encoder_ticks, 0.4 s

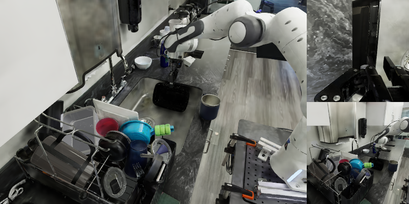R joints -41 62 6 -67 7 119 -44, 593 -395 0, 0 26 -97, -1 97 26, 22. Camera 308 590 705, 29 -71 -63, -92 -38 0
1577,2752,2115,1288,2125,3397,1544,22

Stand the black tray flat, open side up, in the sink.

1594,2699,2100,1217,2109,3443,1561,32
